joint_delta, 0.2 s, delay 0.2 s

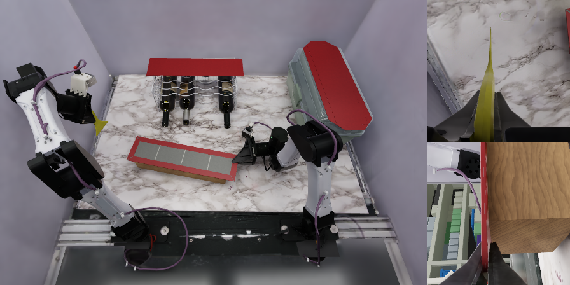R joints 17 126 37 82 -77 83, 252 -45 68, -7 100 -3, 0 -3 -100, 3. L joints 33 105 110 -76 30 52, 350 469 218, 49 -26 -83, -41 -91 4, 7. Camera -110 43 852, 49 -1 -87, -1 -100 0

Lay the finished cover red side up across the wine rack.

R500500500500500500497 L507475494486484515493
